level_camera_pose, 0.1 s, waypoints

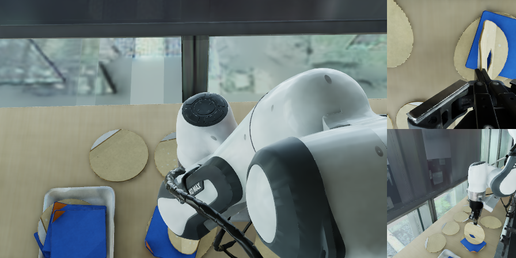R 16 1104 517, 0 100 -1, -100 0 -2, 3. Camera 1211, 0 85 53, 100 0 0
R504776379500600499400500498003

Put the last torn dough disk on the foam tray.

R504776379500600500400500499003
